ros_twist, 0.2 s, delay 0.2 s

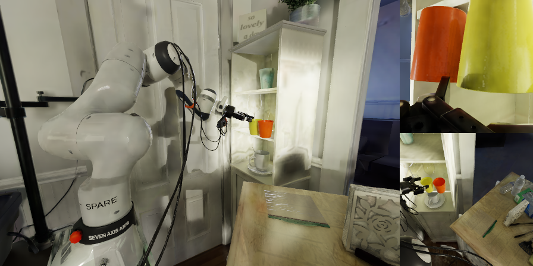R 740 162 333, 52 -79 -33, 83 56 -1, 89. Camera 4 -437 452, 52 83 -20, 84 -54 -3

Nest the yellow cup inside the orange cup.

twist: {linear: {x: 0.011, y: -0.025, z: -0.004}, angular: {x: 0.02, y: 0.00, z: 0.01}}
gripper: {position: 0.088}
